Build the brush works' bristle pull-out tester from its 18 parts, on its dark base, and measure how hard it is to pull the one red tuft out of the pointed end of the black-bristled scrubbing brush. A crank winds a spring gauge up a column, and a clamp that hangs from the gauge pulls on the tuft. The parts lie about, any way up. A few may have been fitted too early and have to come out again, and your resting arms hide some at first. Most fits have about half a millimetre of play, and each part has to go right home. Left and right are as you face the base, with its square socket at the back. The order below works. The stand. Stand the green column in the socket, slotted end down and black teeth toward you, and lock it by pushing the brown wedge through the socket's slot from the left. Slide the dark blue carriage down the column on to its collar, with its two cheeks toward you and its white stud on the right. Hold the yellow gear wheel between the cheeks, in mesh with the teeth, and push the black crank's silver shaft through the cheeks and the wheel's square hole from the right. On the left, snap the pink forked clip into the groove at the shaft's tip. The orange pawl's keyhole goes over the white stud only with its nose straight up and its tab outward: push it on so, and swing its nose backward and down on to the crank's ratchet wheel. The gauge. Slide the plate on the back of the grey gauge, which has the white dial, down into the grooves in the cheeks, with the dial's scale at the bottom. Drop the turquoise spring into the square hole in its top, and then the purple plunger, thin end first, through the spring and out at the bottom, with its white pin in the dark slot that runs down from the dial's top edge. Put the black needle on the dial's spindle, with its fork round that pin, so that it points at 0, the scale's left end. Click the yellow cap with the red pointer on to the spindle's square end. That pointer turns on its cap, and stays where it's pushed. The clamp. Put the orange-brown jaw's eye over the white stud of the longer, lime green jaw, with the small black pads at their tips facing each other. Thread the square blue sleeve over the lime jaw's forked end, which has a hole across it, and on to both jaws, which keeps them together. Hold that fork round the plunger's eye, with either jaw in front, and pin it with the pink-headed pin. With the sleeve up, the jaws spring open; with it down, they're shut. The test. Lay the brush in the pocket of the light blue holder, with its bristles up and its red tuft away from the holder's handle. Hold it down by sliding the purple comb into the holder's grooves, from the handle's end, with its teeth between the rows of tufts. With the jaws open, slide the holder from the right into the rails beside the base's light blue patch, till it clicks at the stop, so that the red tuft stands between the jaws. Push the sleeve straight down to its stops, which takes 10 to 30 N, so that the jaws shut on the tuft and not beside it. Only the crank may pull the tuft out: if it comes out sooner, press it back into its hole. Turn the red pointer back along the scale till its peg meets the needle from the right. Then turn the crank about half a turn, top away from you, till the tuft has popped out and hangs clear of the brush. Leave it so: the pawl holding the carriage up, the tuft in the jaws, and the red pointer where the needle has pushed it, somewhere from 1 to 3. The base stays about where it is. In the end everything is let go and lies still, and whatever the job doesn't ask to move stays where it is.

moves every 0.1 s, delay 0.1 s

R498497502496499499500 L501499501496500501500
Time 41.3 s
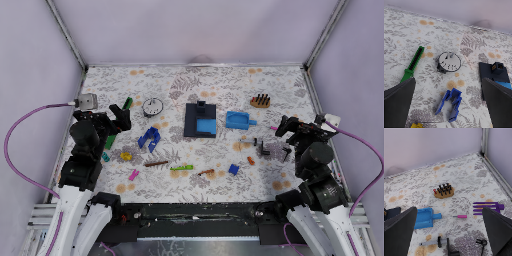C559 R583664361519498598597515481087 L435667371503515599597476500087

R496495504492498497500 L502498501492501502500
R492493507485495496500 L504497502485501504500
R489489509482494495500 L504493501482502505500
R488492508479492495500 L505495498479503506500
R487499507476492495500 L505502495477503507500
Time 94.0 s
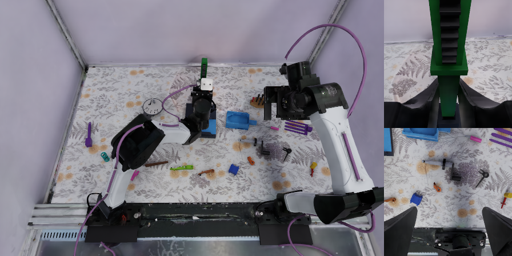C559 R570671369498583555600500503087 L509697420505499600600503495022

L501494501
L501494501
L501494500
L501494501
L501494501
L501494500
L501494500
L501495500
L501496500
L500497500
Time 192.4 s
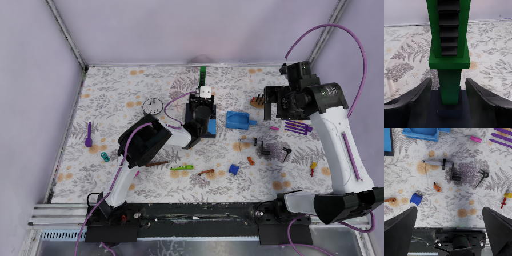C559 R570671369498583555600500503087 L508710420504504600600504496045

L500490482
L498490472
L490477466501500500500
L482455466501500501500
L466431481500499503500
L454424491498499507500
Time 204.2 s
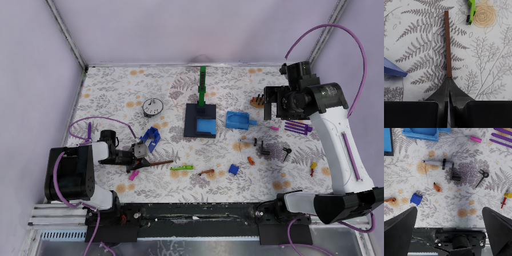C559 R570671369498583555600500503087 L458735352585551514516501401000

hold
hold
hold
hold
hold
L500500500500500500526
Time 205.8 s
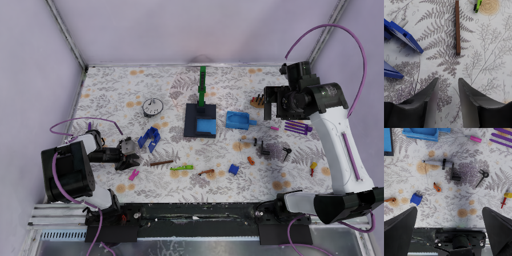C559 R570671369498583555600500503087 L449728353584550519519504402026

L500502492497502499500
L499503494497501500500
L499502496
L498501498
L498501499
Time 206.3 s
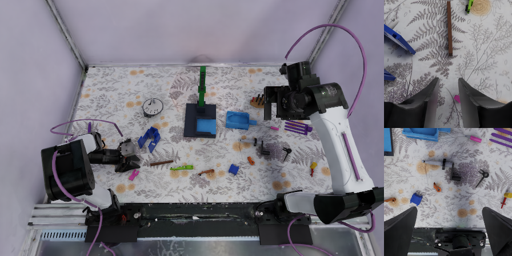C559 R570671369498583555600500503087 L449729351585550516517502402026

L498501500
L499501501
hold
hold
hold
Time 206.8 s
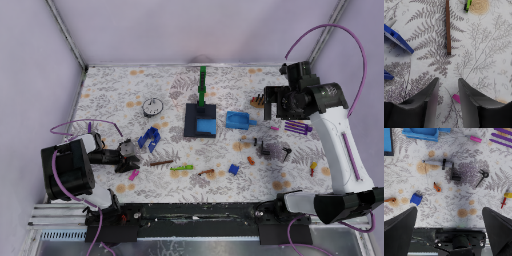C559 R570671369498583555600500503087 L449729351585550515517501402026

hold
L512504502499499499500
L523507503
L523506503
L525505503499497497500
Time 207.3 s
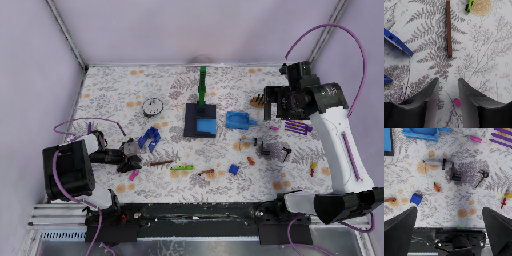C559 R570671369498583555600500503087 L452731351585551514516499401026

L522503507500495497500
L524504506500495496500
L521502505500496496500
L516501508501496496500
L513501507502497497500
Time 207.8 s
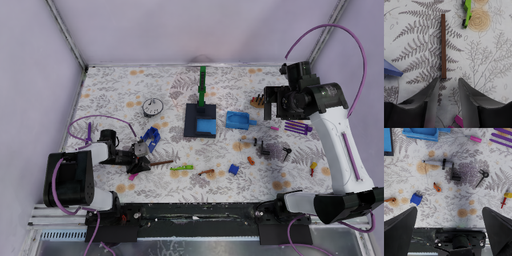C559 R570671369498583555600500503087 L459733351584551515519496402026

L513502504502499497500
L512503502502500498500
L511503503503500498500
L511504502
L509505500
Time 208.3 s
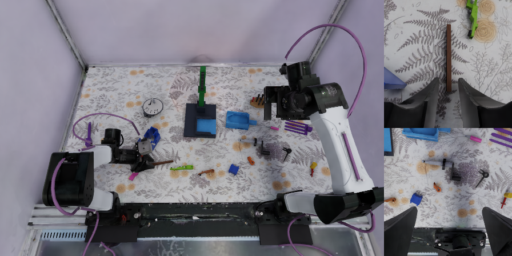C559 R570671369498583555600500503087 L463734353585550516521496402026

L507505500
L504504500
L503504499
L503504498
L503505496
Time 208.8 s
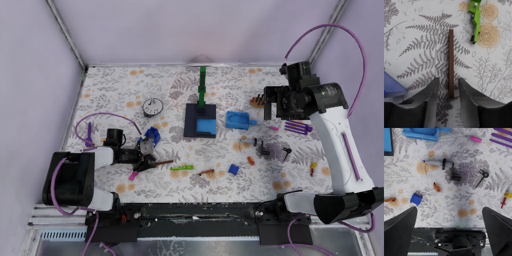C559 R570671369498583555600500503087 L464734354585549517521497402026

L502505496
L502504496
hold
hold
hold
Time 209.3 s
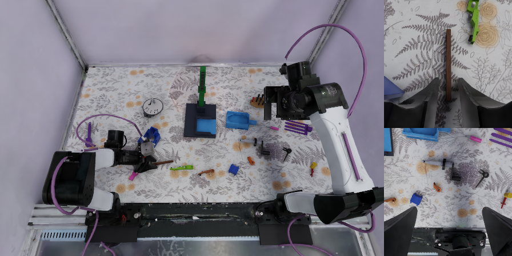C559 R570671369498583555600500503087 L465735354586549517521498402026

hold
hold
L499500499499500500474
L500500499499500500474
L500500499499500500484
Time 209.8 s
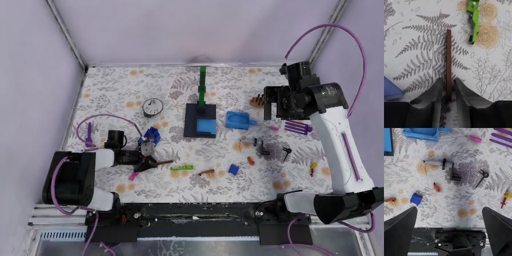C559 R570671369498583555600500503087 L465735354586549517521498402011

hold
hold
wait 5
R495500509501500501460 L500496500
R490500519501499502460 L500492500
R482504531501498504460 L500485500
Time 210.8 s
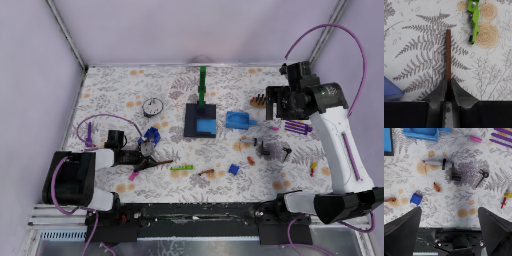C559 R570671369498584555600500503062 L465735353586549517521497402005

R476507540503498506460 L500477502
R473507541504498507460 L501473505503500500496
R471507541506498508471 L501467515505501500496
R470509541506498508493 L501466520504502500496
R470509540506498508500 L502467523503502500496
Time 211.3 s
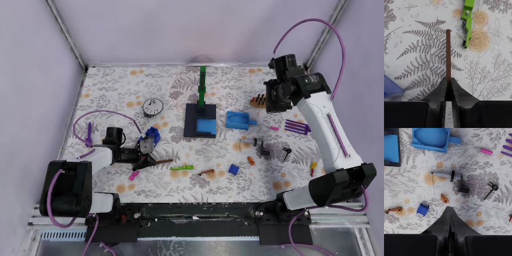C559 R564677380495585553600503505000 L465729353585550516521495402006

R468513539505497508500 L502467529504503500496
R468516538505497509500 L503471532502504500496
R468516535505497509500 L503473533502504500496
R468519534504497509500 L503473537503505500496
R466524532503497508500 L504474538504505499496
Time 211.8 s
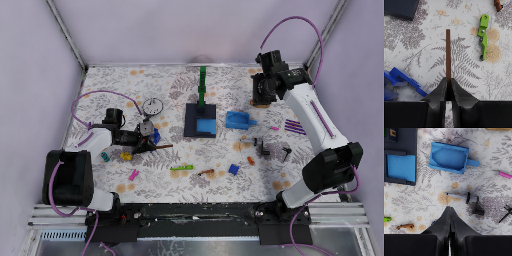C559 R554683393487582556599509509000 L466718365585550514519495402006

R467526529502497508500 L504476538504505499496
R467529527502497508500 L505479539504505499496
R467530527502498508500 L506480540503506499496
R468528526502498508500 L506481540503506498496
R466530525502497508500 L507485541504506498496
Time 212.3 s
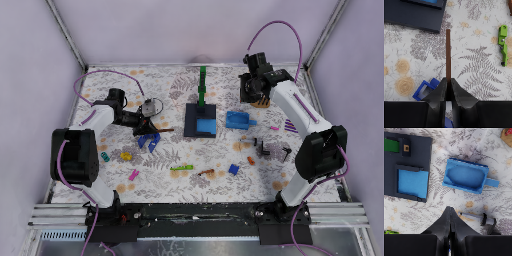C559 R545693402481581556598515512000 L466711381585551510514496401006

R466532522502497508500 L509488540504506498496
R467530520502497508500 L509490538504506498496
R466532518502497509500 L511493541504507497496
R466533518502497509500 L512497541504507497496
R467533516502497509500 L512499539503507497496
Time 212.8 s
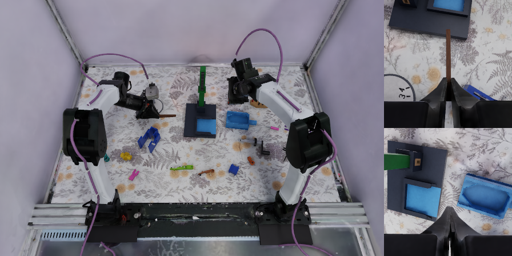C559 R535706409475580555597520515000 L468710397585552506509497400006

R467535514502497508500 L514504537503507496496
R467537512502497508500 L516507535503507496496
R469535510502497508500 L516508533504507496496
R473532508502497508500 L519512531504507496496
R477528506502497507500 L521515529504507495496
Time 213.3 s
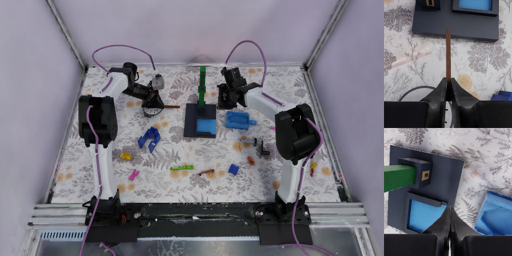C559 R526720413469578554595526518000 L472717412585552501503498400006

R480522505502498507500 L521515526504506495496
R484519504502498505500 L524516520503505495496
R487518502501498504500 L527515514503505495496
R490515501501499504500 L527505509504504495496
R492514499500499503500 L526496508505502495496
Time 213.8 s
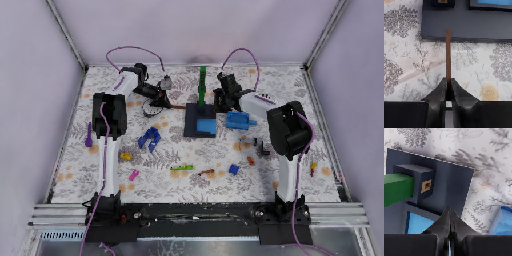C559 R522728414465576555594529519000 L478727419585553495496496400006

R493511499500499503500 L522490509505501495496
R493510498 L517488509505500495496
R493509498 L511489508504500495496
R494509497 L508489507504500495496
R496513494497499501500 L506489506504500495496
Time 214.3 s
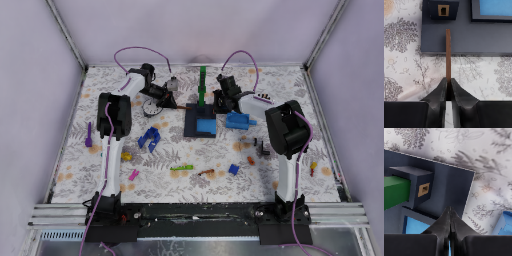C559 R521730415465575555593530519000 L484728420585552494495497400006

R499517490495499500500 L506489506504500495496
R501522486493499498500 L506489505504500495496
R503525483492499497500 L506489504504500495496
R504526482492499497500 L505490503503501496496
R505528480491499496500 L504488503503501497496
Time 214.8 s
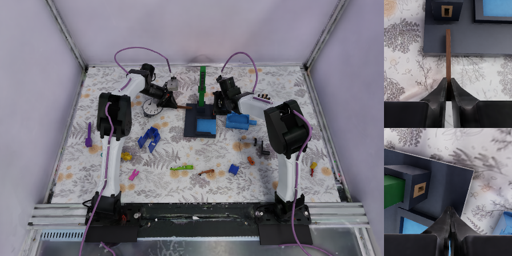C559 R522732414465576554594529519000 L484729420586551495496498400006

R506531479490499496500 L503487503503501497496
R505531478490499496500 L503489503503501498496
R506533477489499496500 L502490504503500499496
R507535475488499495500 L501491504503500500496
R508538474487499494500 L500492504503500500496
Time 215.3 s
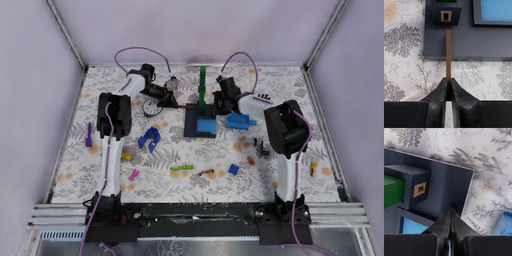C559 R522732414465576554594529519000 L485728420587549495495498400006

R509540472487499494500 L500492503
R509541472486499494500 L500494502
R510541472486499494500 L499496500
R509541472486499494500
R509541472486499494500 L499502500
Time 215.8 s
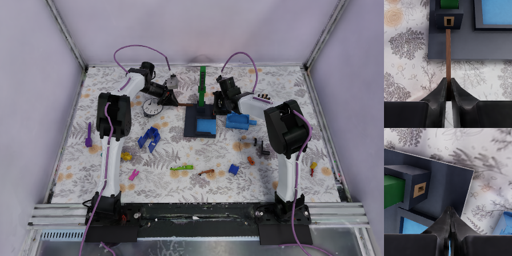C559 R522732414465576554594529519000 L486725421587548496495501400006

R509541472486499494500 L499503499
R509541472486499494500 L499504499
R509541472486499494500 L499504499
R509541472486499494500 L499504499
R509541472486499494500 L499504499
R509541472486499494500 L499503499
R509541471486499494500 L499504499
R509541472486499494500 L499504499
R509541472486499494500 L499504499
R509541472486499494500 L499503499
R509541472486499494500 L499503499
R509541472486499494500 L499503499
R509541472486499494500 L499503499
R509541472486499494500 L499503499
R509541472486499494500 L499503499
R509541472486499494500 L499503500
R509541472486499494500 L499502500
R509541471486499494500
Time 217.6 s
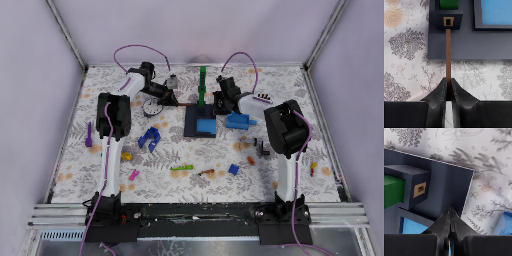C559 R522732414465576554594529519000 L485725421587549496495501400006

R509541472486499494500
R509541472486499494500
R510541472486499494500
R509541472486499494500
R509541472486499494500 L500503500501500500496
R509541472486499494500 L499505500503501500496
R509541472486499494500 L500505500
R509541472486499494500 L500501502503501500496
R509541472486499494500 L501497504503500500496
R509541472486499494500 L500496503
R509541472486499494500 L500496503
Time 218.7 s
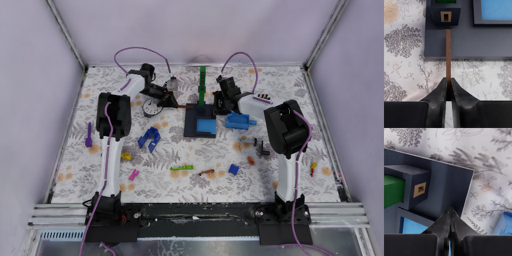C559 R522732414465576554594529519000 L485728420587549496495501400006

R509541472486499494500 L500496503
R509541472486499494500 L501496502
R509541472486499494500 L501496501
R509541472486499494500 L500496501
R509541472486499494500 L500497500
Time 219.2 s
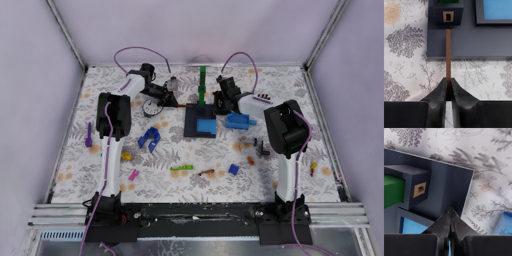C559 R522732414465576554594529519000 L485728421587549497495502400006

R509541472486499494500 L500496500
R509541472486499494500 L500496500
R509541472486499494500 L500496500
R509541472486499494500 L500498500
R510541472486499494500
R509541471486499494500
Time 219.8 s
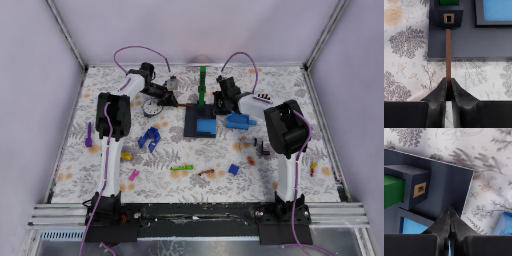C559 R522732414465576554594529519000 L485726421587549497495504400006

R509541472486499494500
R509541472486499494500
R509541472486499494500 L503501499
R509541472486499494500 L505500499
R509541472486499494500 L505500499
R509541472486499494500 L505500499
R509541472486499494500 L504500499
R509541472486499494500 L502499500
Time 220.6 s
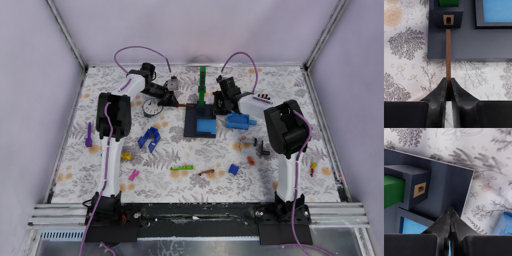C559 R522732414465576554594529519000 L486727421587549497495503400006

R509541472486499494500 L502499500
R509541472486499494500 L502498500
R509541472486499494500 L502499500
R509541472486499494500 L502499500
R509541472486499494500
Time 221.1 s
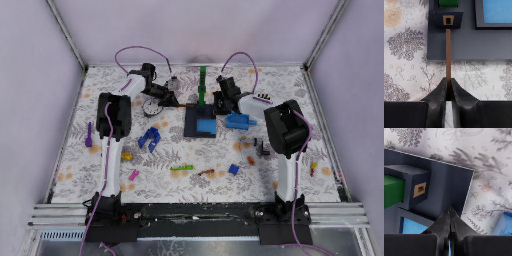C559 R522732414465576554594529519000 L486727421587549497495503400006

R509541472486499494500
R509541472486499494500
R509541472486499494500
R509541472486499494500
R509541472486499494500
R509541472486499494500 L502500500
R509541472486499494500 L504500499
R510541472486499494500 L507501499
R509541472486499494500 L508501499
R509541472486499494500 L507500500
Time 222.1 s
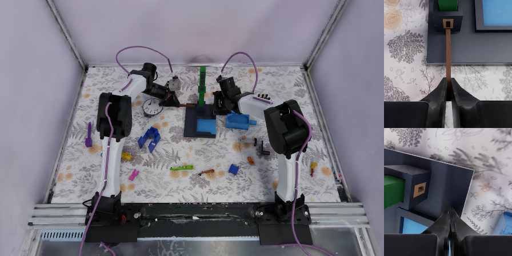C559 R522732414465576554594529519000 L488727421587549497495503400006

R509541472486499494500 L504500501
R509541472486499494500
R509541472486499494500
R509541472486499494500
R509541472486499494500
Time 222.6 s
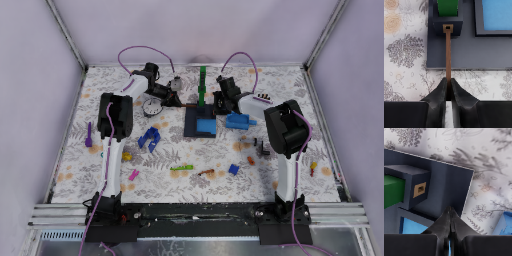C559 R522732414465576554594529519000 L489727421587549497495503400006

R509541472486499494500 L501501500
R509541472486499494500 L502501500
R509541472486499494500 L502501500
R509541472486499494500 L503500499
R509541472486499494500 L503500499
R509541472486499494500 L503501499
R509541472486499494500 L503500499
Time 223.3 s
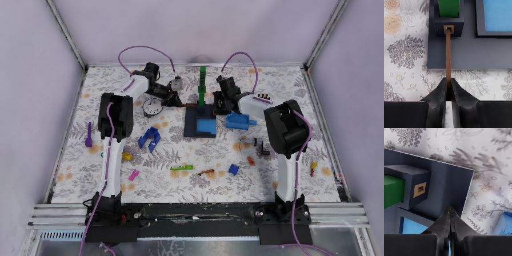C559 R522732414465576554594529519000 L490727421587549497495503400006

R509541472486499494500 L504500499
R509541471486499494500 L505500499
R509541472486499494500 L505500499
R509541472486499494500 L506500499
R509541472486499494500 L507500498
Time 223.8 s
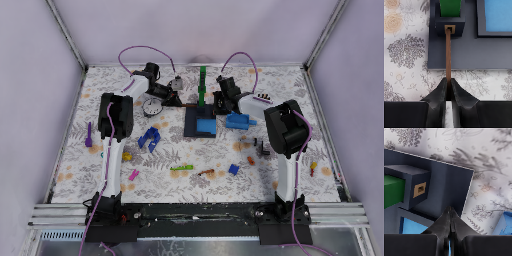C559 R522732414465576554594529519000 L490727421587550498496502400006

R509541472486499494500 L507500498
R509541472486499494500 L508499498
R509541472486499494500 L509499498
R509541472486499494500 L509500498
R509541471486499494500 L511500498
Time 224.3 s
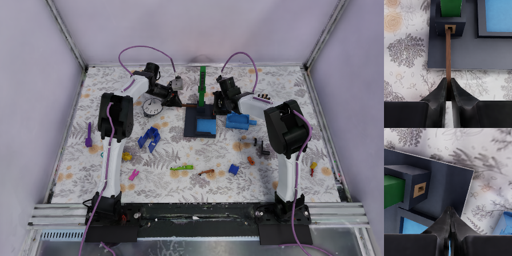C559 R522732414465576554594529519000 L490727421587550498497502400006

R509541472486499494500 L512500498
R509541472486499494500 L513500498
R509541472486499494500 L514499498501503498496
R509541472486499494500 L514499498501503498496
R510541472486499494500 L514499498502503498496
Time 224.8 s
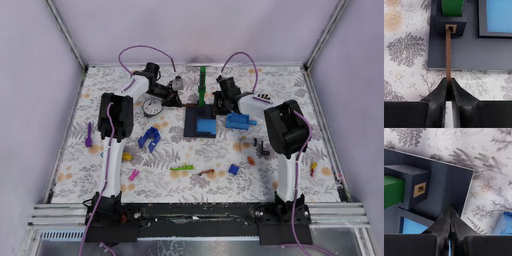C559 R522732414465576554594529519000 L490727421586550498498501400006

R509541472486499494500 L514499498502503498496
R509541472486499494500 L514499498502503498496
R509541472486499494500 L514499498502503498496
R509541472486499494500 L500500500500500500496
R509541472486499494500
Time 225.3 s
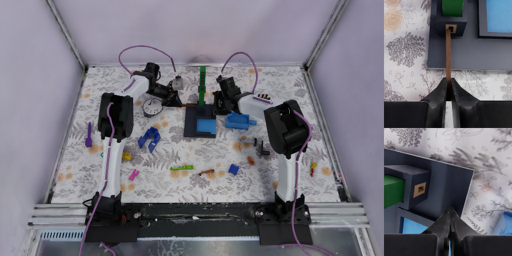C559 R522732414465576554594529519000 L490727421586551499498500400006

R509541472486499494500
R509541472486499494500
R509541472486499494500 L499500500
R509541472486499494500 L496500500500499501496
R509541471486499494500 L494499499501501499496
R509541472486499494500 L492497498501503498496
R509541472486499494500 L492497499501503498496
R509541472486499494500 L492497498500502498496
R509541472486499494500 L496496499
R509541472486499494500 L498496500
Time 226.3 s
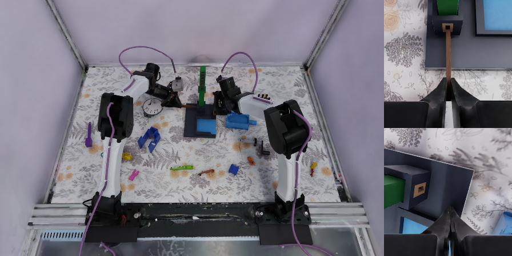C559 R522732414465576554594529519000 L489727420586551497496502400006

R509541472486499494500 L499496500
R509541472486499494500 L500497500
R509541472486499494500 L499496501
R509541472486499494500 L498497501
R509541472486499494500 L498497501
R509541472486499494500 L498497501
R509541472486499494500 L498497501
R509541472486499494500 L498496501
R509541472486499494500 L498497501
R509541472486499494500 L499497501
R509541472486499494500 L500497500
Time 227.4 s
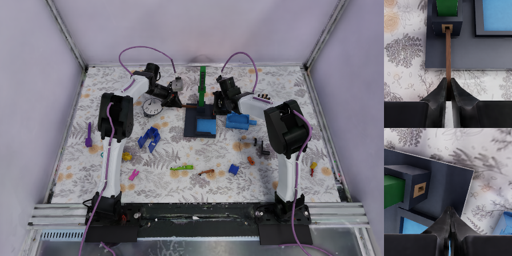C559 R522732414465576554594529519000 L490727420586550497495502400006

R509541472486499494500 L500498500
R509541472486499494500
R509541472486499494500
R509541472486499494500
R509541472486499494500
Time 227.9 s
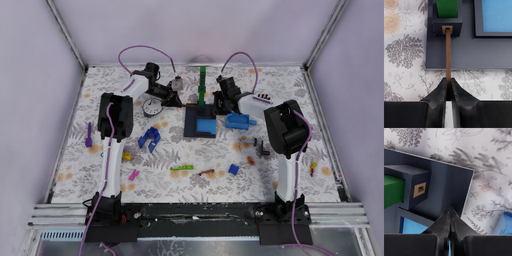C559 R522732414465576554594529519000 L490726420587550497495502400006

R509541472486499494500
R509541472486499494500
R509541472486499494500
R509541472486499494500 L500503500
R509541472486499494500 L501504501
R509541472486499494500 L501504501
R509541472486499494500 L501504501
R509541472486499494500 L501505500
